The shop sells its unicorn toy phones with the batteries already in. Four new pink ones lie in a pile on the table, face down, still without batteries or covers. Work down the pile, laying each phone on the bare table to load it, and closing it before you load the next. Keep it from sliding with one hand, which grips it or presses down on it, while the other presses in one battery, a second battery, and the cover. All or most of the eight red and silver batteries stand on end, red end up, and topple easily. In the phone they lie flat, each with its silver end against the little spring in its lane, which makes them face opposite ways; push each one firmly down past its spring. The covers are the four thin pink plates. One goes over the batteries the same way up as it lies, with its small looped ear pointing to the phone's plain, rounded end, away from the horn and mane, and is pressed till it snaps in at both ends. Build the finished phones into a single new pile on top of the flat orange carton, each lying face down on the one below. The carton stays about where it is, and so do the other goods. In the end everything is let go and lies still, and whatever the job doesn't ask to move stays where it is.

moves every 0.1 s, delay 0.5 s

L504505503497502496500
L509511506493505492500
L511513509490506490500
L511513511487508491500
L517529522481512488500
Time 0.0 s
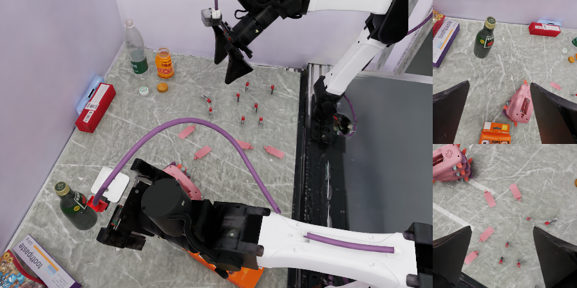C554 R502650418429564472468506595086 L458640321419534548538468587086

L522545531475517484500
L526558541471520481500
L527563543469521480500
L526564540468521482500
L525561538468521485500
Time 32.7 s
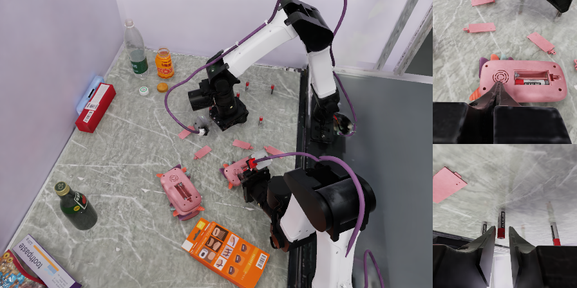C554 R522706424519597513443500582015 L517704373450523584586501551000

R505488499500501498491 L501505497
R498484490496501503491 L501505498
R488481480493502510491 L501505498
R478477463483503526491 L501505497
R471473448474504540491 L501505498
R476472440470505547491 L501505498
R481473437469505547491 L501505497
R482477437470506544491 L501505497
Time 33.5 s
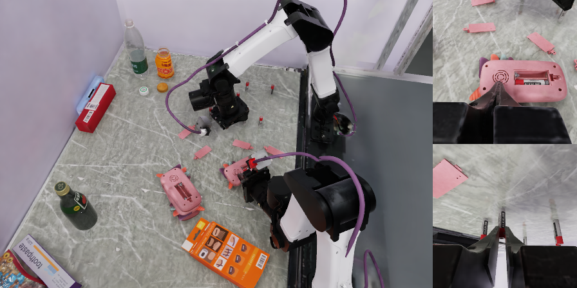C554 R523705424521597514443501582009 L517704373450523584586501551000

R481478438471506542491 L501505498
R481477439472505540491 L501505498
R481474439473505539491 L501505497
R482475446474504537491 L501505498
R483475453475504535491 L501505498
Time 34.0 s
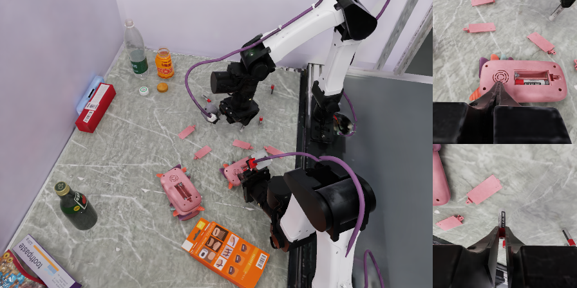C554 R522698411481598491446497584009 L517704373450523584586501551000

R485483462479504529491 L501505498
R487488465482503524491 L501505497
R488492471486502518491 L501505498
R491494478489501514491 L501505497
R492494484492501510491 L501505498
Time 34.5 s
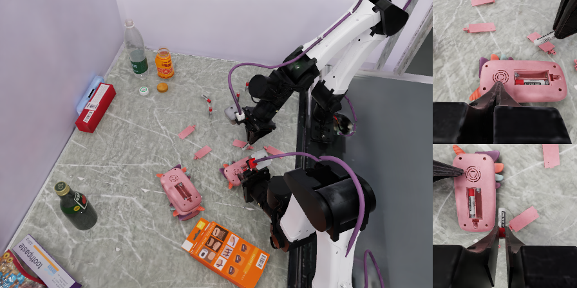C554 R524697393446579469448498585009 L517704373450523584586501551000

R494495488494501508491 L501505498
R493492489494501507491 L501505498
R493491490494501506491 L501505497
R493490491494501506491 L501505498
R493490491495501505491 L501505498
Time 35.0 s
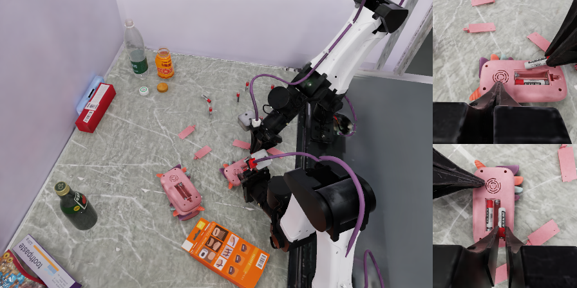C554 R526701386435566462448498585009 L517704373450523584586501551000

R493490491495501505491 L501505497
R493490491495501505491 L501505498
R493490492495501505491 L501505498
R494491494496501504491 L501505498
R496494496497500503491 L501505498
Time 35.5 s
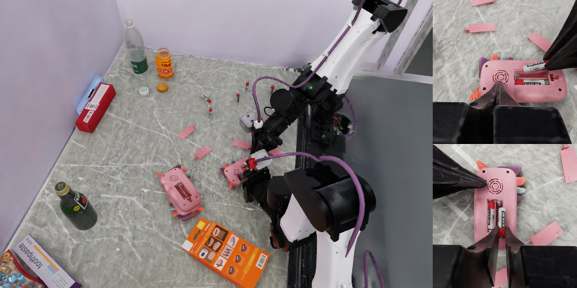C554 R526702385434564461448498585009 L517704373450523584586501551000

R498497498 L501505498
R499499499 L501505498
L501505498
L501505498
L501505498
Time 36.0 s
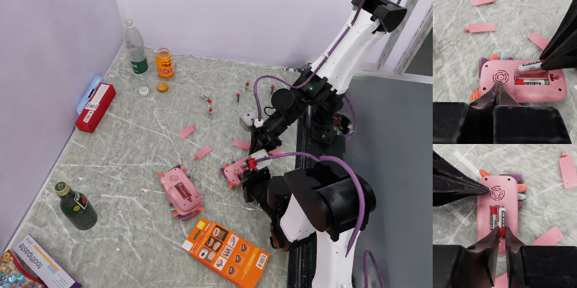C554 R524700383432561460448499586009 L517704373450523584586501551000

L501505498
R500501499500500500491 L501505498
R499501498499501501491 L501505498
R500503498 L501505498
R500506498 L501505497
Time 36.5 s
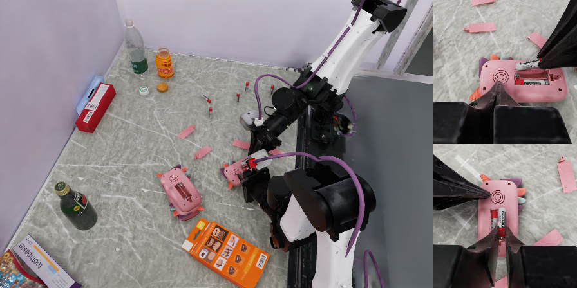C554 R524699383430559459449499586009 L517704373450523584586501551000

R500506499 L501505498
R500506499500501500491 L501505497
R500504500 L501505498
R499503500501500500491 L501505497
L501505498
L501505498
L501505498
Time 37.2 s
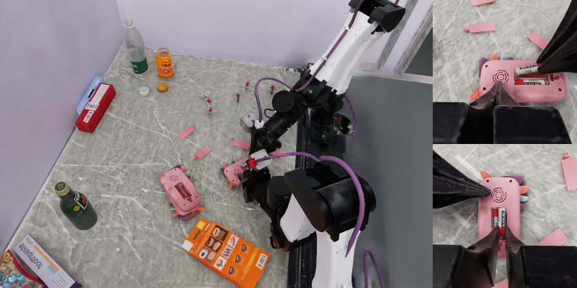C554 R524702382431559459448499586009 L517704373450523584586501551000

L501505497
L501505498
L501505498
L501505497
L501505497
